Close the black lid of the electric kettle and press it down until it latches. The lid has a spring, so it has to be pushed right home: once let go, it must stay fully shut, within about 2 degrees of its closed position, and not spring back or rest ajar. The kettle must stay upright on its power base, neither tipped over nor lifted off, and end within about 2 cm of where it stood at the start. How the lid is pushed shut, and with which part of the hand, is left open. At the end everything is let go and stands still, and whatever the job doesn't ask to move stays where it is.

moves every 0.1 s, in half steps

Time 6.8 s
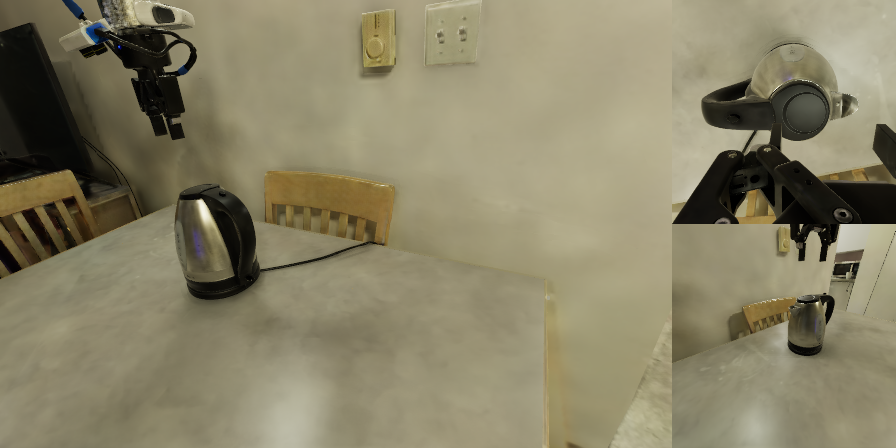C526 R421526406499600500427499568078e382449293

R497502484499498497515
R497500486499498497506
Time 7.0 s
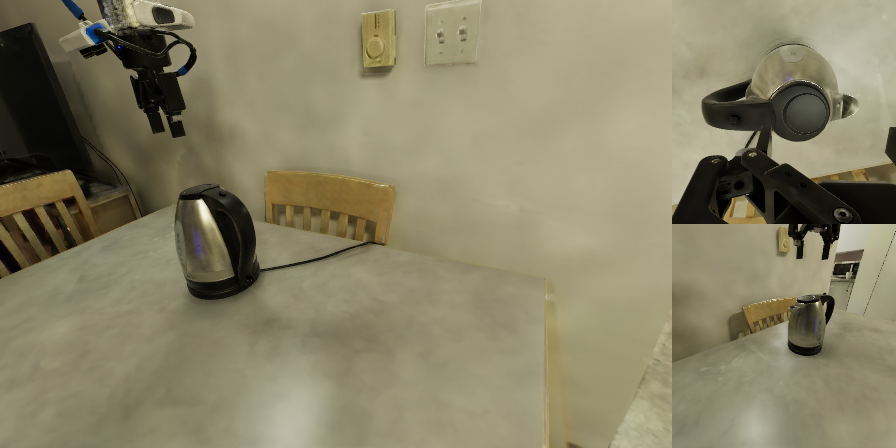C526 R420526406499600500427499568088e382449293

R497500486
R498498489
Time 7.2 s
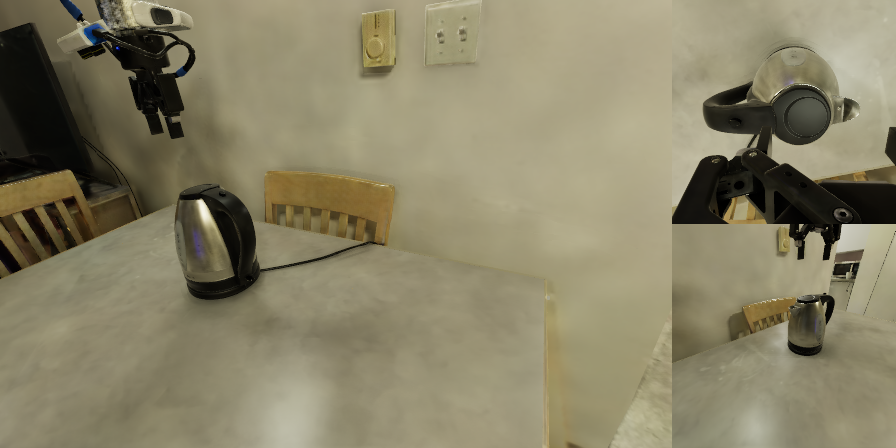C526 R420526405499600499427500568088e382448292

R500498494
R503498499
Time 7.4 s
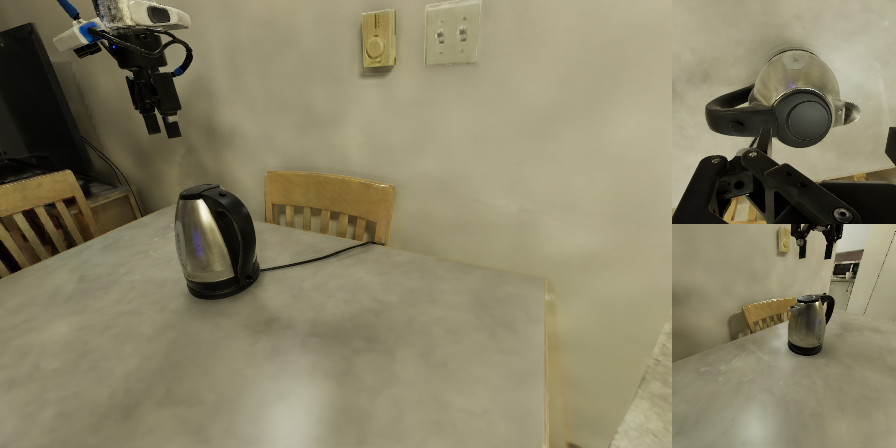C526 R419525404499600499427500568088e381447291

R506500502
R507502505
